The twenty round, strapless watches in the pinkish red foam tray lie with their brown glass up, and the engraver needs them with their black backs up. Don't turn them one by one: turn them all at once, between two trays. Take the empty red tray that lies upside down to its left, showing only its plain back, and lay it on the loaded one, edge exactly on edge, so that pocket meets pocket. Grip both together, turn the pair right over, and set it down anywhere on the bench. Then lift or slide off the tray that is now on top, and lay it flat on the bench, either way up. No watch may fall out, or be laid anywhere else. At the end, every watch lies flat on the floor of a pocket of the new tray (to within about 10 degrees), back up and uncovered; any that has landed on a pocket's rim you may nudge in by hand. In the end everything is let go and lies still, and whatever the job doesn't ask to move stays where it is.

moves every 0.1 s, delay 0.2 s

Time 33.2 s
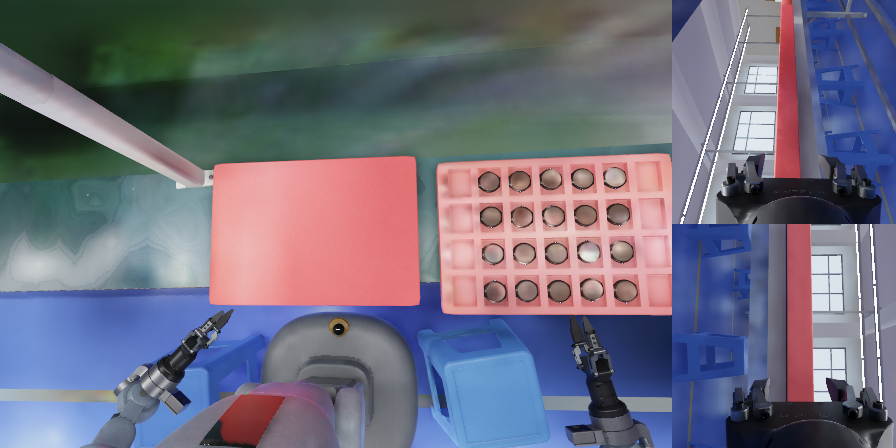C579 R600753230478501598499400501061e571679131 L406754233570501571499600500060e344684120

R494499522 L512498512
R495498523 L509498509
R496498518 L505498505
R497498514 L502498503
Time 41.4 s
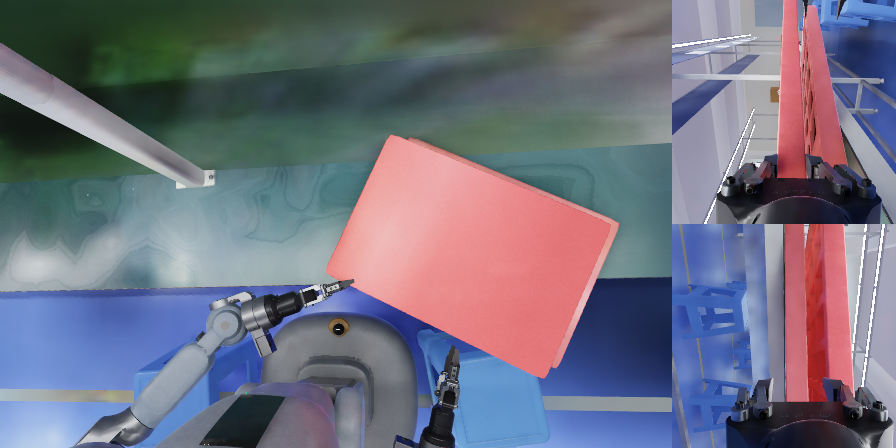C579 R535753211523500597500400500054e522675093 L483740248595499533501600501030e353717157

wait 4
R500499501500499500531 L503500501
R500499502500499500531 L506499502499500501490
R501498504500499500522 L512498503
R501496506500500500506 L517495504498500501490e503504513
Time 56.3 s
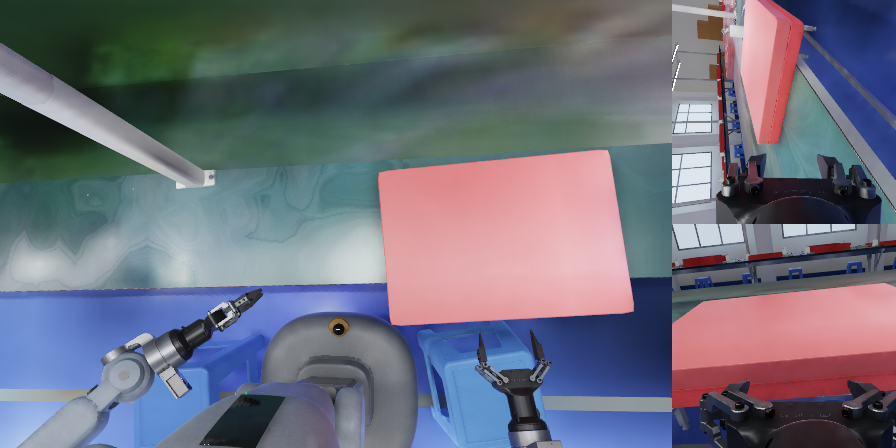C579 R562744224493535593600504506103e551648100 L432733242578532554473595482057e321665141

R502502498e493504496
R502503498
R502503499
R501503498
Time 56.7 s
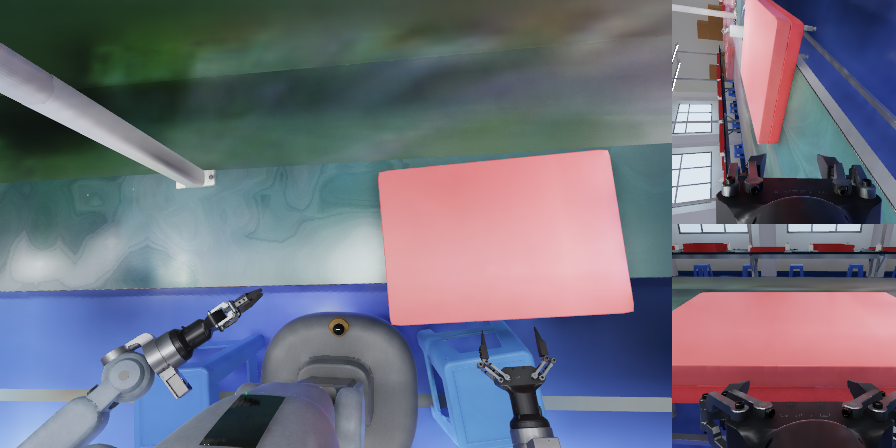C579 R562744225494536593600500507103e550648099 L432733242578533554473595482057e321665141

R501504498
R501503499
R501502499
hold
hold
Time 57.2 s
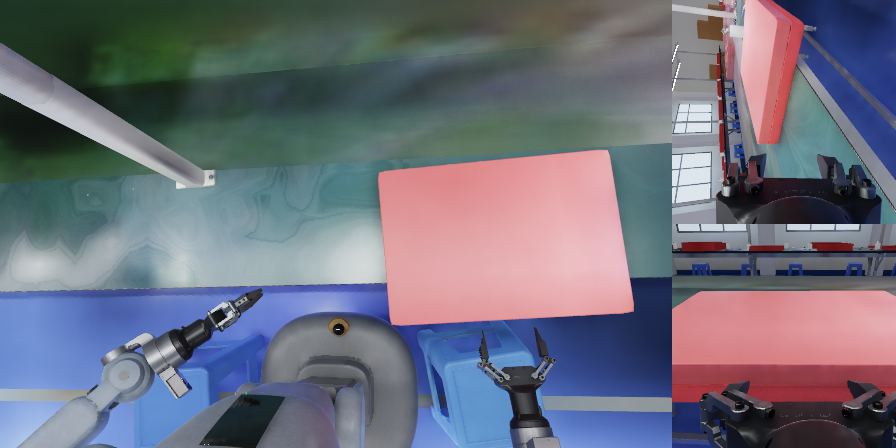C579 R562745224494537593600500506103e550648099 L432733242578533554473595482057e321665141

R500501502
R500500505
R499500513
R499499520e501514502
R497498528499499500500e506516505
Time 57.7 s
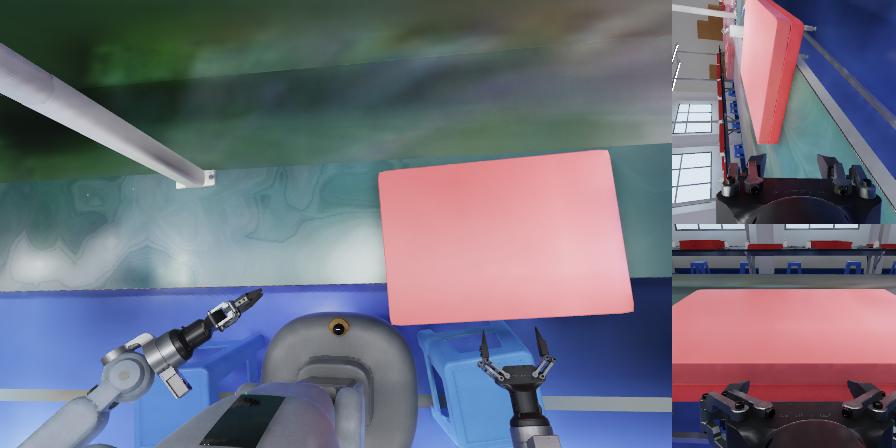C579 R563745225495538592600500506103e550649099 L432733242578533554473595482057e321665141

R498497533
R496495541498499500500
R496496545497500500500
R494494548498499500500
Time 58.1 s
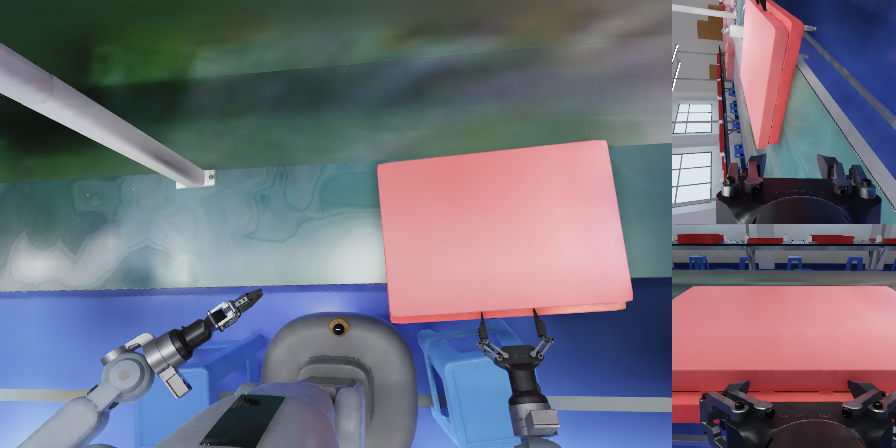C579 R562747236495541591600500506103e554654102 L432733242578533554473595482057e321665141

R493493549499499501500
R495496546498500501500
R495496546497500500500e530511536
R495495546497499500500e531508540
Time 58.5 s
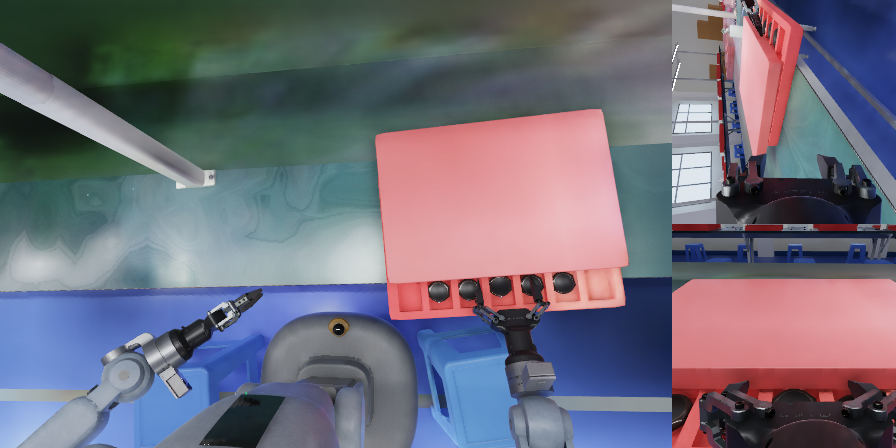C579 R561746254495545589600500506103e564661112 L432733242578533554473595482057e321665141

R494496546498499501500
R496495545498500501500
R497493545497500500500
R497494545497499500500e525498549
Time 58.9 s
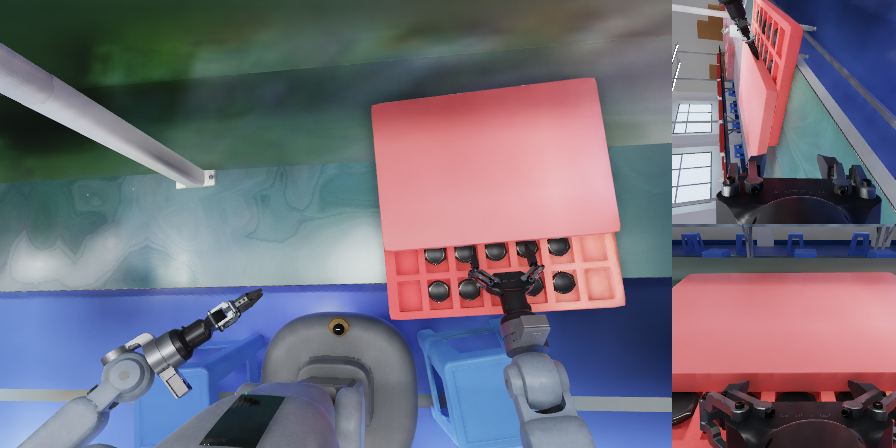C579 R560746274495550586600500506103e576665130 L432733242578533554473595482057e321665141

R497498545497499500500e525494554
R498502544
R499502544
R500501545
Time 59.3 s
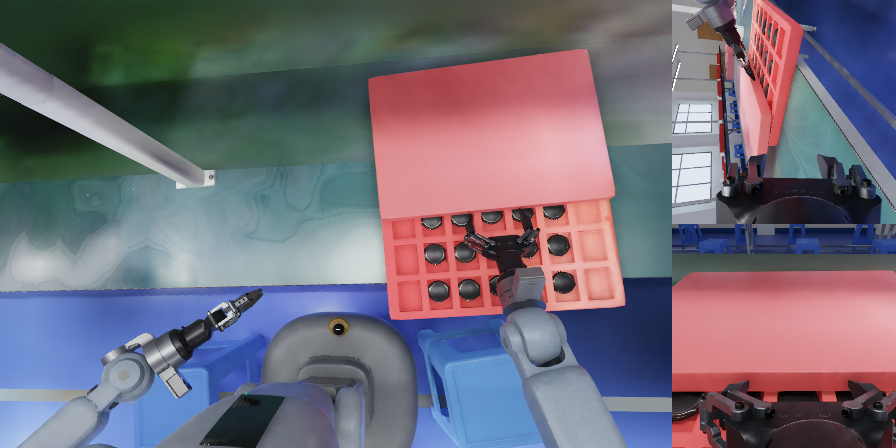C579 R558745292494554584600500507103e583668148 L432733242578533554473595482057e321665141

R500500546
R499500547e478560521
R498501546e472564522
R499500544
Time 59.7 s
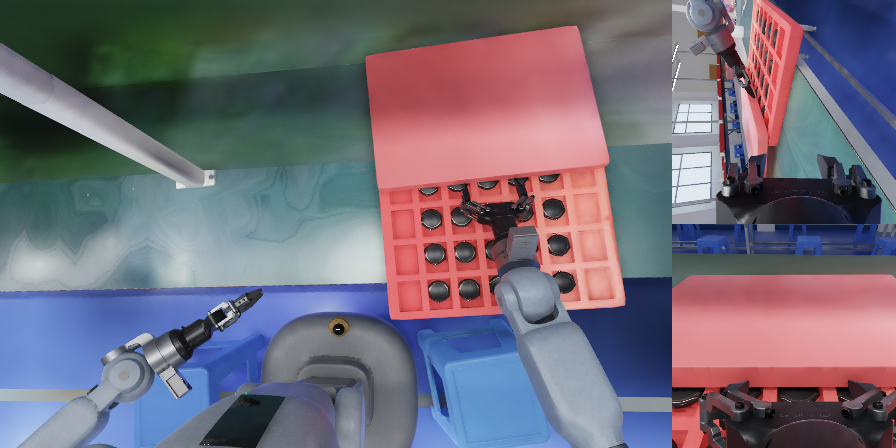C579 R557747307494555583600499507103e583676161 L432733242578533554473595482057e321665141

R501498542
R501500530e478532522
R500500519e477531513
R500500509
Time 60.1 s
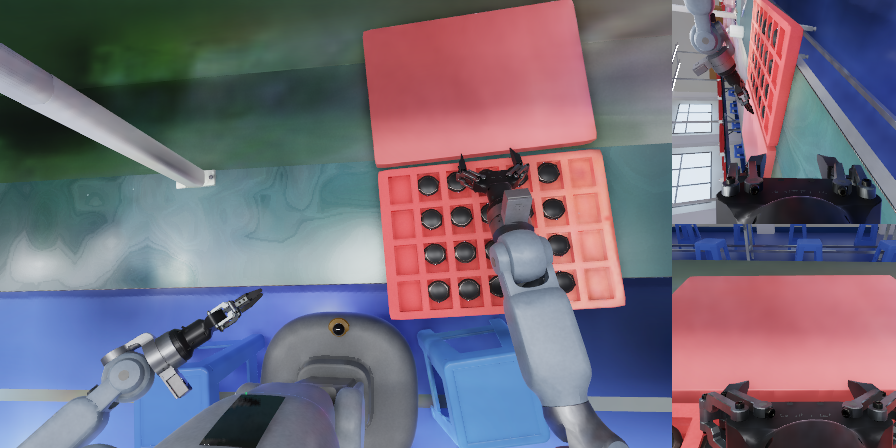C579 R556747323494554584600499507103e575694170 L432733242578533554473595482057e321665141

R501498504
hold
hold
hold
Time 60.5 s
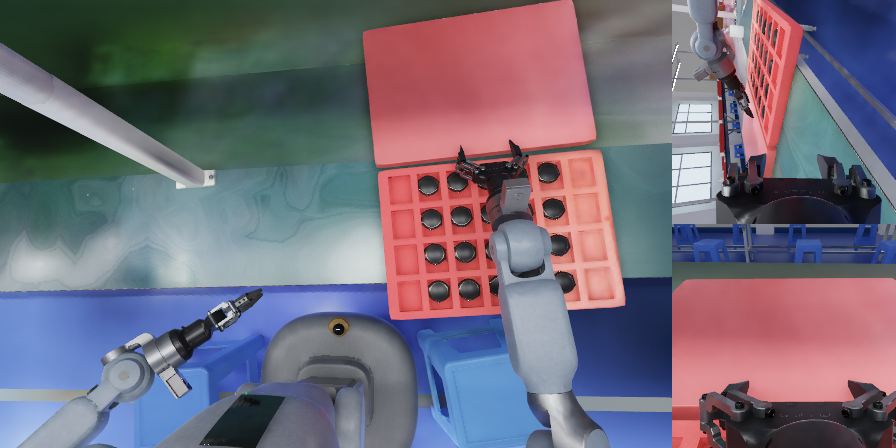C579 R556747326494554584600500507103e570700172 L432733242578533554473595482057e321665141

R500494492
R501489484
R501477465e507488465
R501469450e511477451
R502467439499500500500
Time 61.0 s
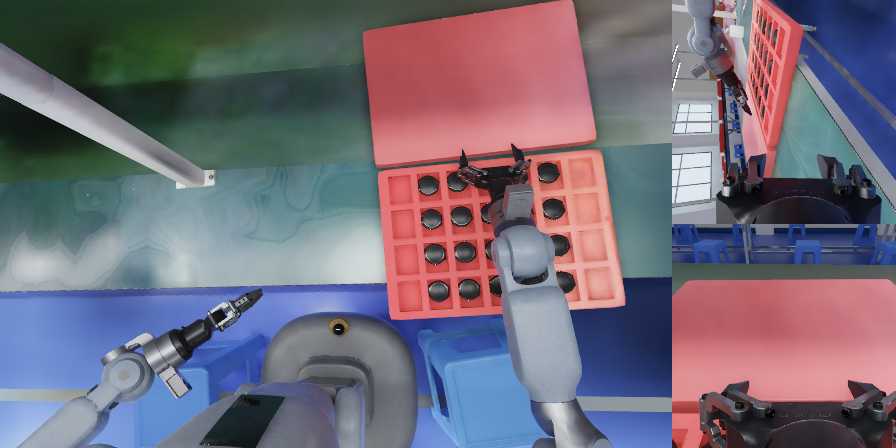C579 R558743319495554584600500506103e571696164 L432733242578533554473595482057e321665141

R503470435498499500500
R506477431497499500500e506449438
R508482430496499500500e498447437
R509485429495499499500
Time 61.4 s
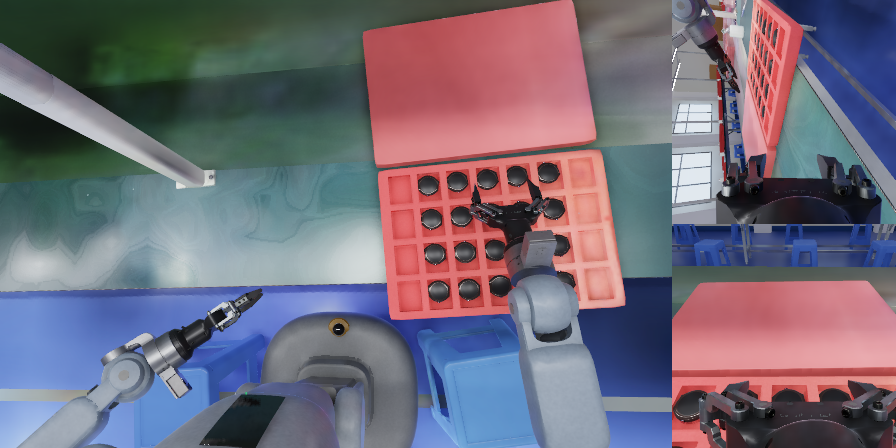C579 R562731294495556583600501505103e572684141 L432733242578533554473595482057e321665141

R510486429496500500500
R513486429496500500500e470451440
R513486430496500499500e470438446
R512487430495500499500
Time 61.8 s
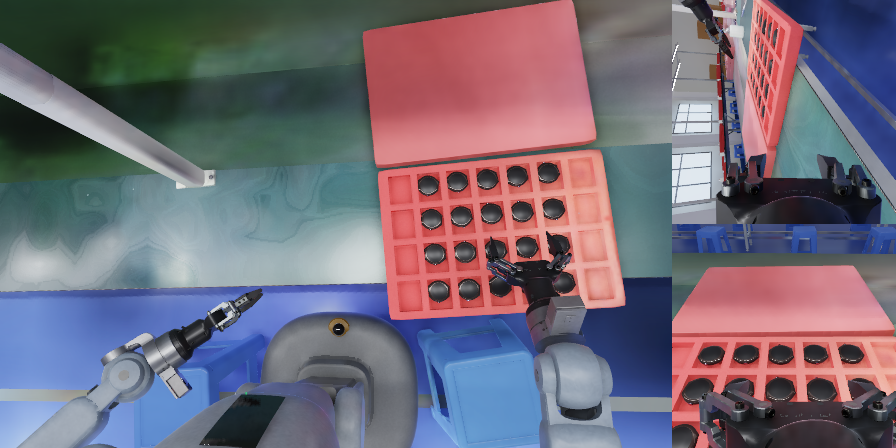C579 R567726265495560579600501506103e564668116 L432733242578533554473595482057e321665141

R513487429495500500500
R513486438497500499500e457450467
R513489446497501499500e463451477
R506493462
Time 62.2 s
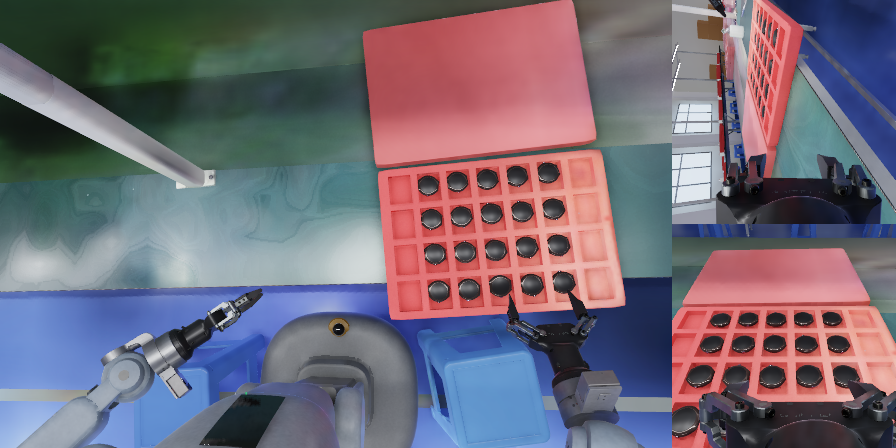C579 R573720238496565576600500506103e549649099 L432733242578533554473595482057e321665141

R505495477
R502497491
R502499497
hold
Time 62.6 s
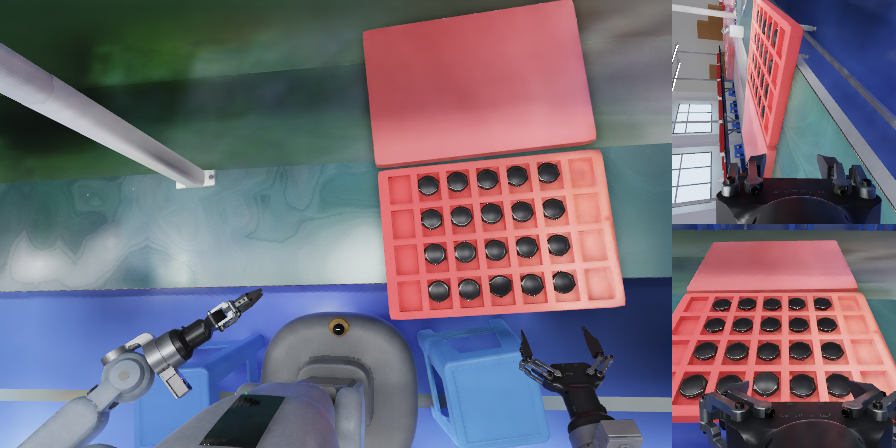C579 R575718227496566575600500506103e540639094 L432733242578533554473595482057e321665141

hold
hold
R496506506499499500460
R492512511497499500460
R486522520496500500460
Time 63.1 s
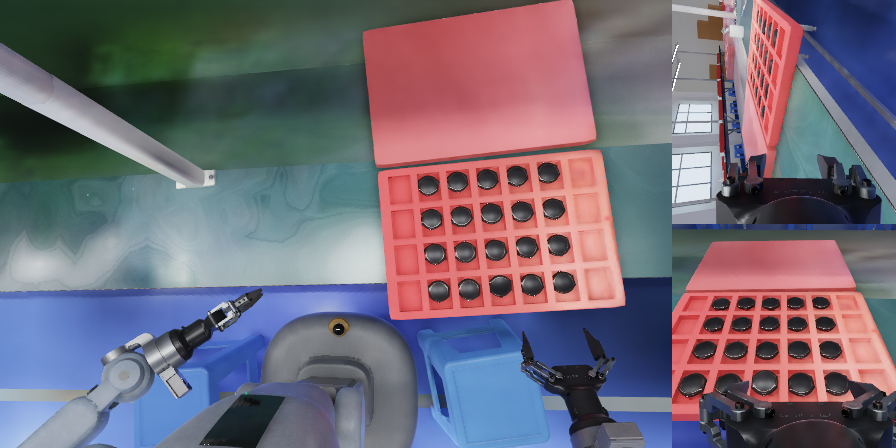C579 R575718227496567574600500506099e541639094 L432733242578533554473595482057e321665141

R481529527496500500460
R476532530495499501460
R477531530495499500460e546505533
R477529530495499501466e547500538
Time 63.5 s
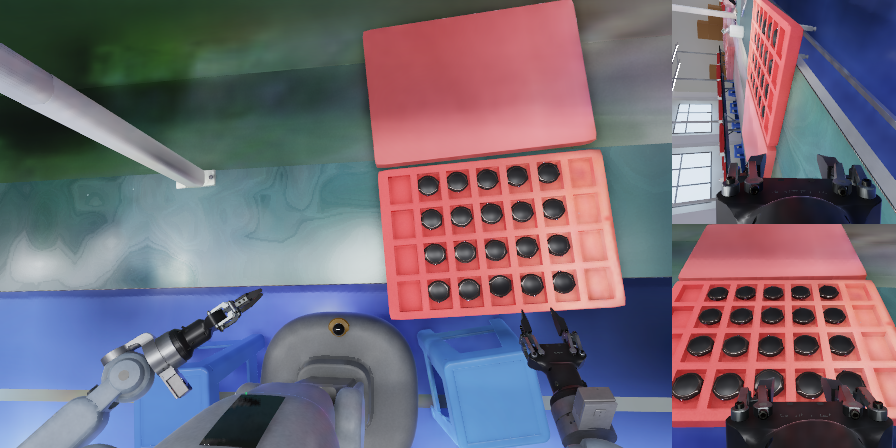C579 R571728235497571570600499505043e551643100 L432733242578533554473595482057e321665141

R477531526495498501479
R485525518496499501493
R491519510e521498524
R497514504e514493517
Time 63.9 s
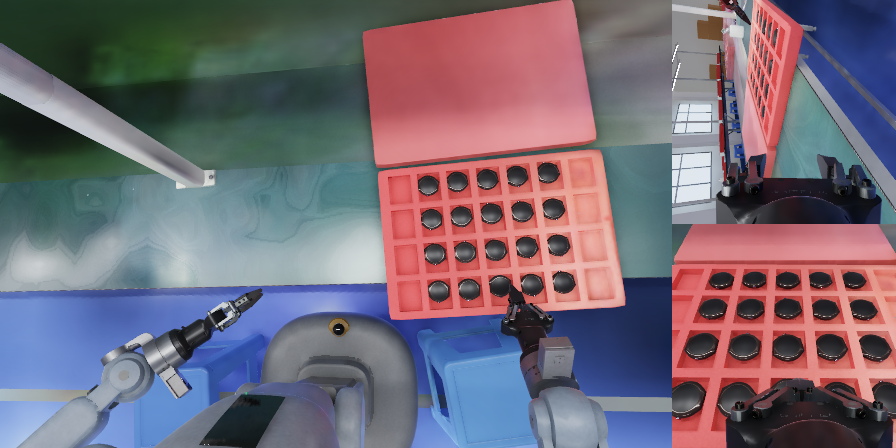C579 R562741247496576565600500507000e568645114 L432733242578533554473595482057e321665141

R498512499
R500511498
R500510500
R500508500
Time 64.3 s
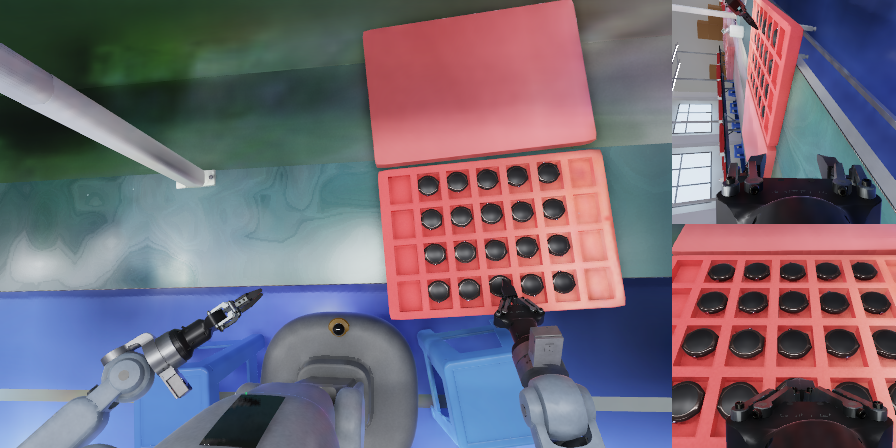C579 R561745248496576564600500506000e572645119 L432733242578533554473595482057e321665141

R500506500
R500503501e504497505
Re503497504
R500494500
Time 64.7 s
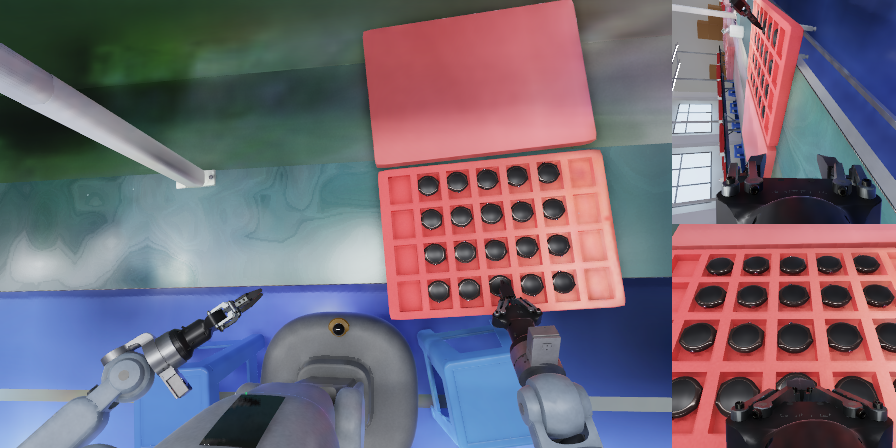C579 R561748247496576564600500506000e573645121 L432733242578533554473595482057e321665141

R500486500
R499481500
R498481500
R498489500e499490499
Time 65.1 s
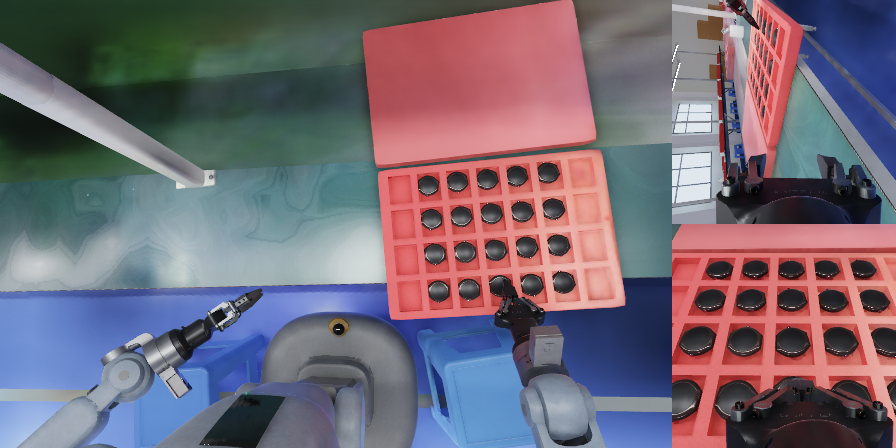C579 R562744248496576564600500506000e573643120 L432733242578533554473595482057e321665141

R497496500e502492503
R497500500
R498500500
hold
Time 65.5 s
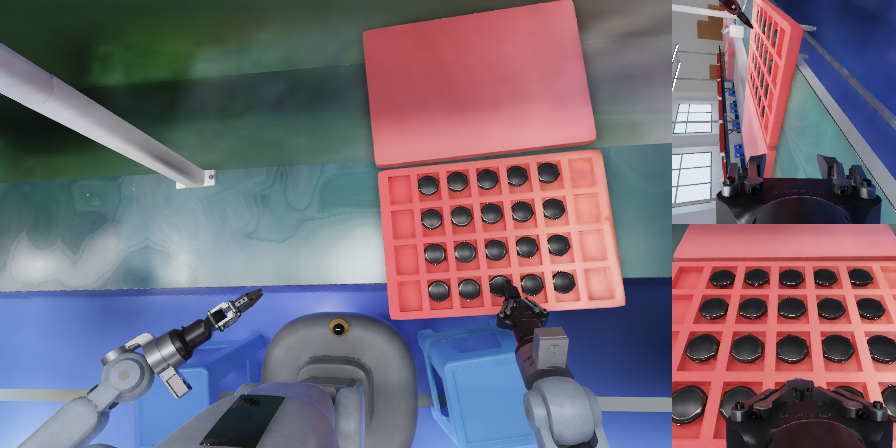C579 R562741247496576564600500506000e572641119 L432733242578533554473595482057e321665141

hold
hold
hold
hold
hold
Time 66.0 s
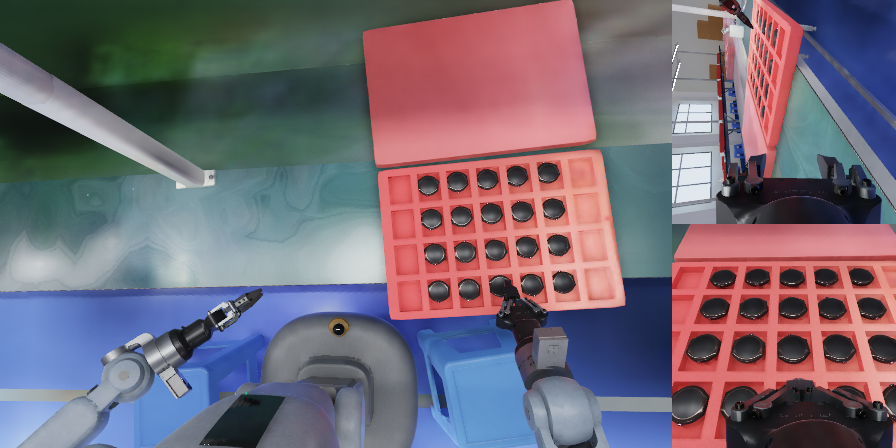C579 R561741247496576564600500506000e572641119 L432733242577533554473595482057e321665141

R500503500
R500506501
R501512500
R502515501
R502515500e509498512
R502513501e509497512
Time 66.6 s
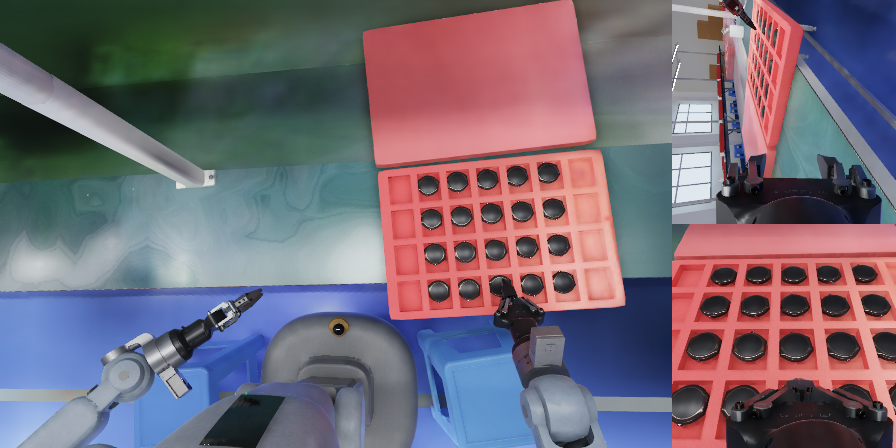C579 R561744248495576564600501506000e574641121 L432733242577533554473595482057e321665141

R502511499
R502509498
R502506499
R502505499
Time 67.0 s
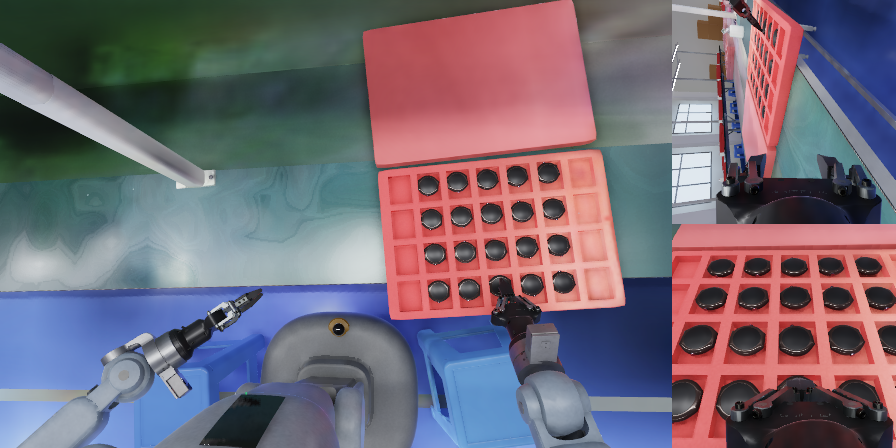C579 R561748248495576565600501506000e576641125 L432733242577533554473595482057e321665141

R502505498
R502505498
R502505498
R502504498
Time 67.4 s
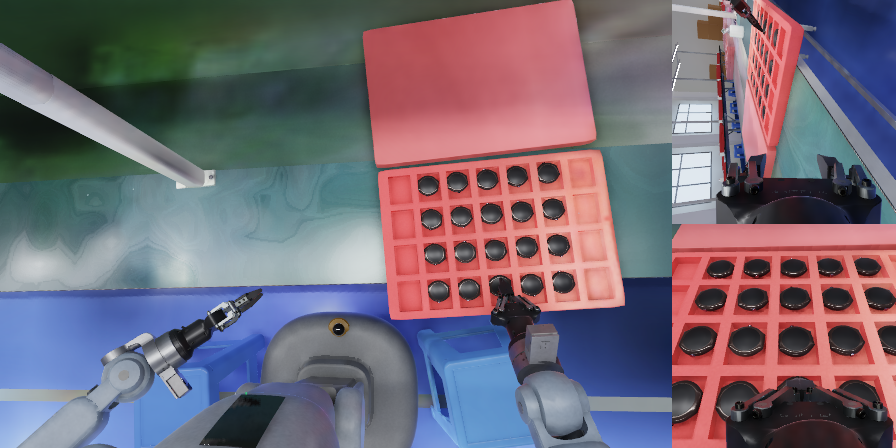C579 R561748249495576565600501506000e576641125 L432733242577533554473595482057e321665141

R502504498
R502504498
R502504498
R502504498
R502504498
R502505498
R502505498
R502504498
R502504498
R502504496
R502504494
R502504493
R502504491
R502504492
R502502496
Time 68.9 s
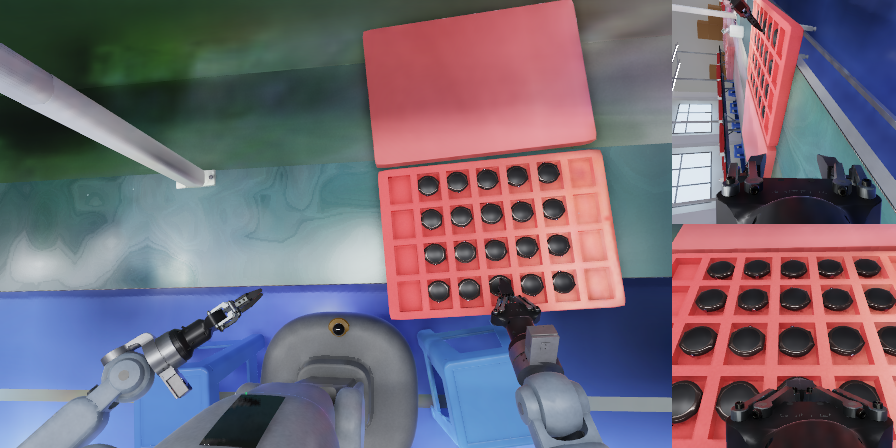C579 R561748248495576565600501506000e576641124 L432733242577533554473595482057e321665141

R502502498
R501501498
R501501498
R502501498
R501501498
R501501498
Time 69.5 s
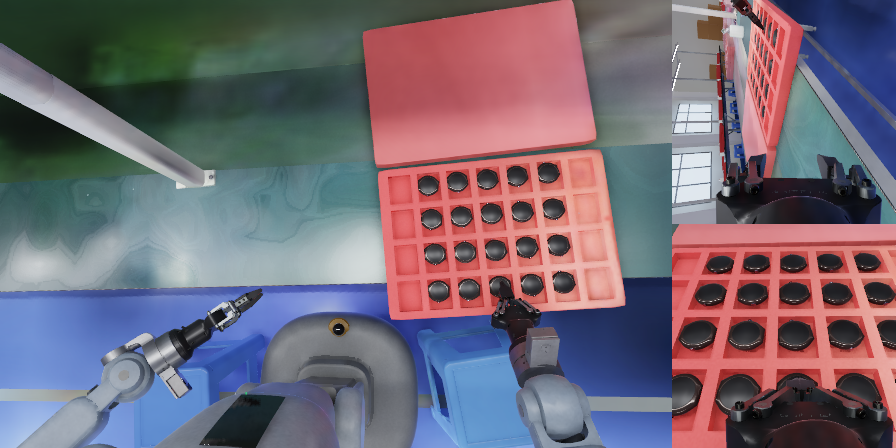C579 R561749247495576565600501506000e576641124 L432733242577533554473595482057e321665141

R501501499
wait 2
R501495499500500500540
R501488499500500500540
R501476495501500499540
R497466491502500500540
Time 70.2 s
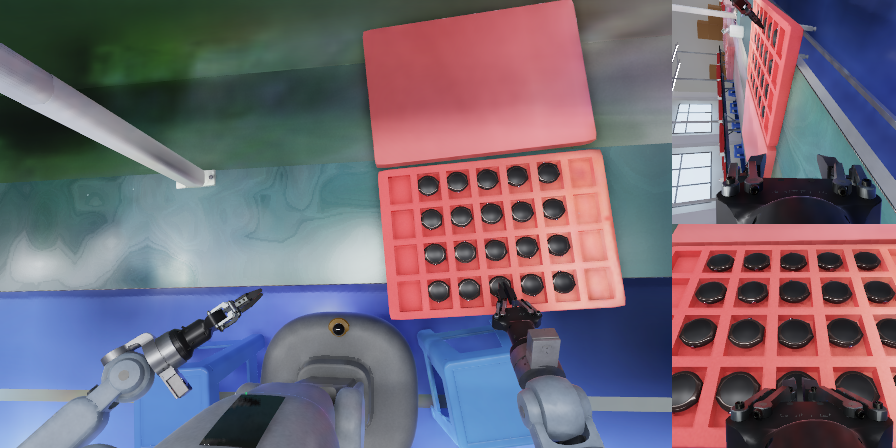C579 R562748245496577564600500506027e573639121 L432733242577533554473595482057e321665141

R498463480503500500540
R499463472503500500540e462467466
R500465468503500500536e457461469
R498466468503499500523
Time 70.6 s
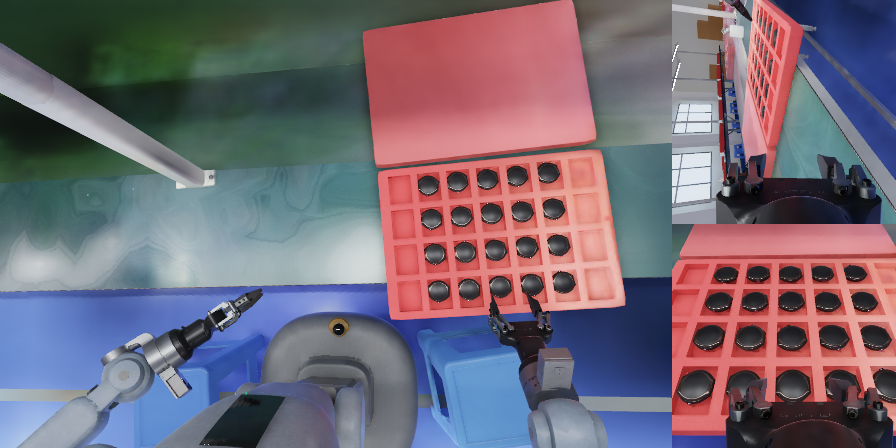C579 R563735237497576565600500505080e562632110 L432733242577533554473595482057e321665141

R499473475503500500511
R500480484
R498489495
R499495501
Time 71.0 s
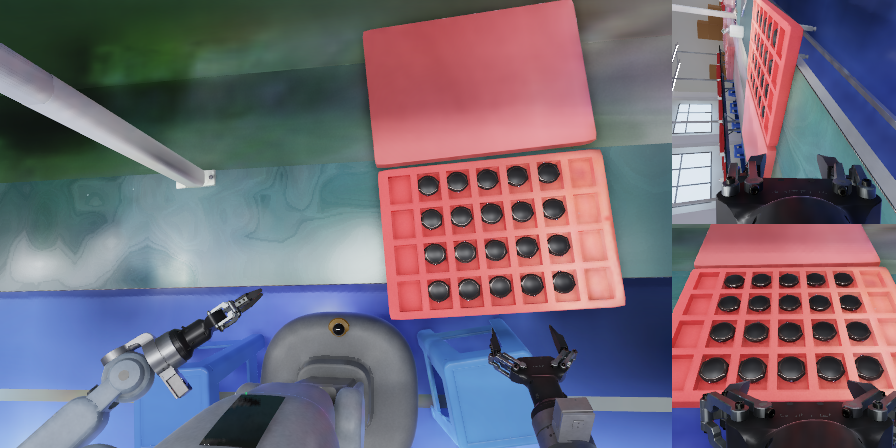C579 R563725226496574567600500505102e548622101 L432733242577533554473595482057e321665141

R497497504
R498497503
R498497503
R498497503
R498498502
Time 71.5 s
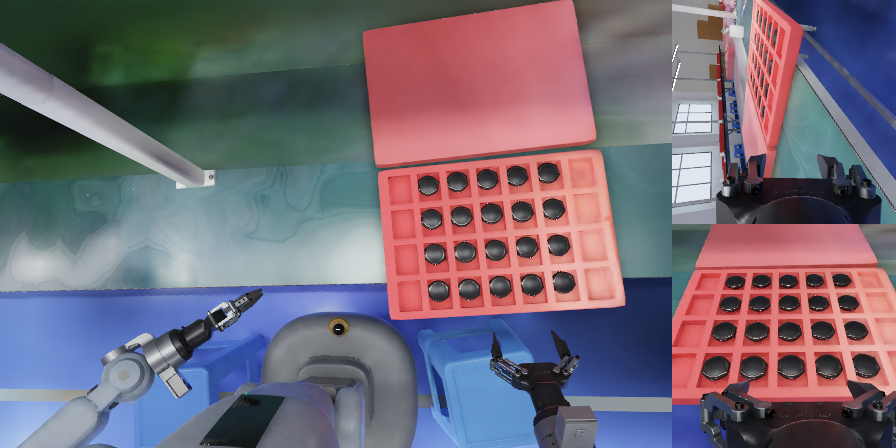C579 R563724225496574567600500505103e545620100 L432733242577533554473595482057e321665141

R499499502
hold
hold
hold
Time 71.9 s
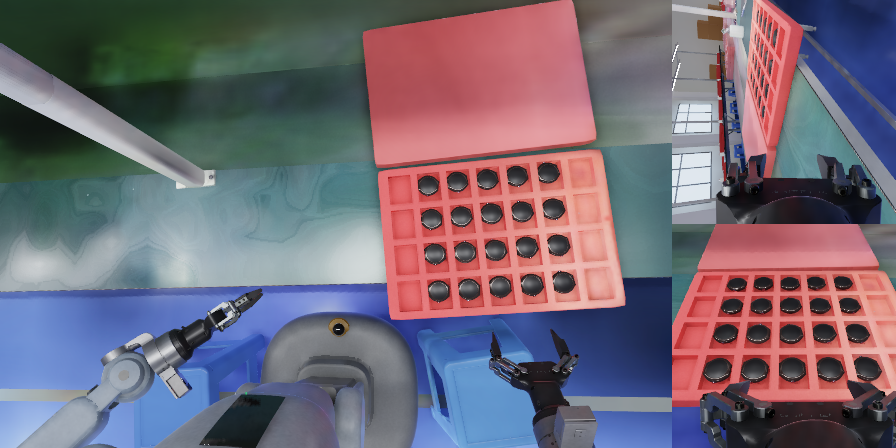C579 R562723225496573568600500505103e545620100 L432733242577533554473595482057e321665141

hold
hold
hold
hold
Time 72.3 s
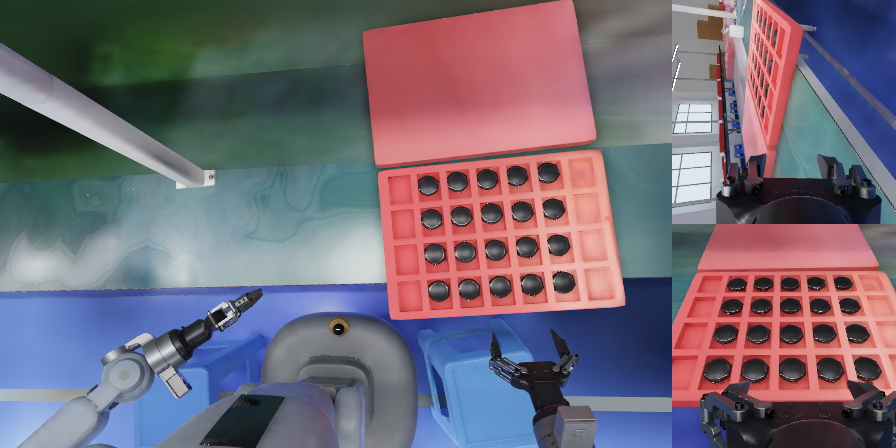C579 R562723225496573568600500506103e545620100 L432733242577533554473595482057e321665141

hold
hold
hold
hold
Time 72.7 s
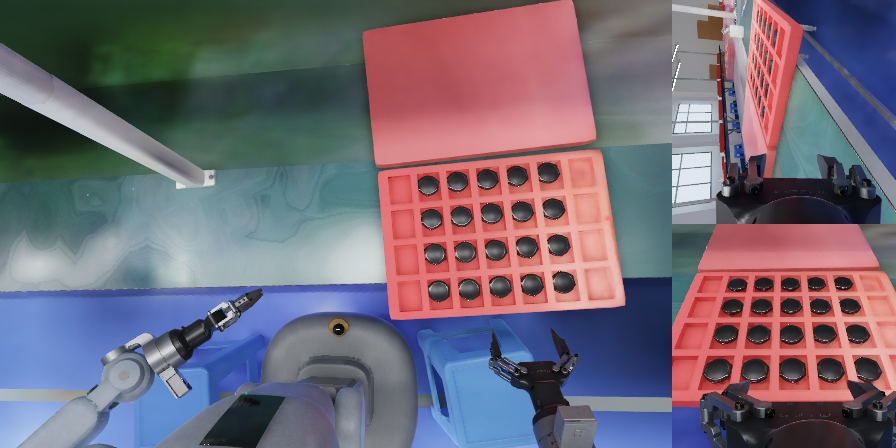C579 R562723225496573568600500506103e545620100 L432733242577533554473595482057e321665141

hold
hold
hold
hold
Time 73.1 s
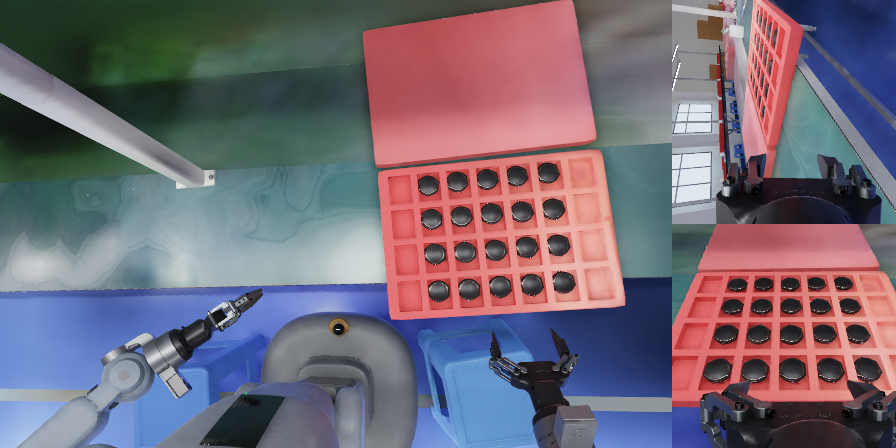C579 R562723226496573568600500506103e545620100 L432733242577533554473595482057e321665141

done
